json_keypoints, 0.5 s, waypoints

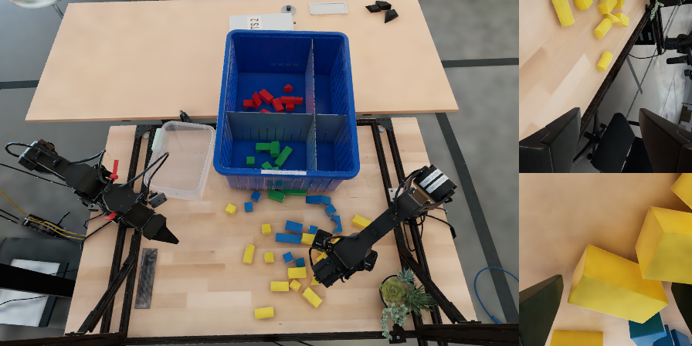R -114 -237 22, 31 -14 -94, 41 91 0, 73. L -128 255 222, -43 -70 -57, -36 -45 82, 42. Camera -334 20 1026, 44 0 -90, -2 -100 -1
{"right": {"points": [-150.5, -220.1, 134.7, -132.7, -279.4, 21.8, -94.4, -194.3, 21.7]}, "left": {"points": [-75.9, 338.4, 290.5, -138.8, 240.9, 247.0, -116.7, 268.5, 196.7]}}

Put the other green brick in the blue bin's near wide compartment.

{"right": {"points": [-158.8, -216.9, 165.0, -142.3, -275.3, 51.4, -103.8, -189.7, 51.7]}, "left": {"points": [-79.6, 312.5, 290.4, -132.9, 207.0, 242.1, -97.5, 254.6, 177.9]}}
